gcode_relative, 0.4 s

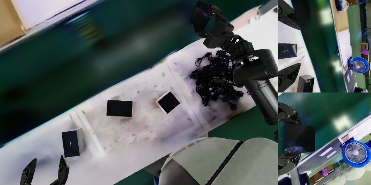R 486 -351 115, 87 1 -50, 42 -57 71, 68. L 270 441 220, 75 -30 -58, -37 -93 0, 92. Camera 292 55 890, 3 -2 -100, -48 -88 0

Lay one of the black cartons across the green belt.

T1 G91 G1 X28.5 Y55.0 Z26.7 A-7.1 B-4.7 C9.8 S60.3
